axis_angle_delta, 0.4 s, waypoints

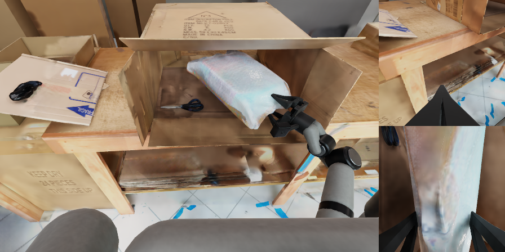R 554 -210 147, 79 61 5, 2 -11 99, 56. L 267 552 110, 83 -49 -26, -50 -86 1, 0. Base. Camera 64 59 541, 70 1 -71, 0 -100 -1

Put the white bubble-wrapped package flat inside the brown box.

right position: 4.5 -0.7 -1.2; rotation: -0.21 0.08 -0.98 15.3; gripper: 1.8
left position: 0.0 0.0 0.0; rotation: -0.65 0.69 -0.33 0.3
base: 0.0 0.0 -0.1
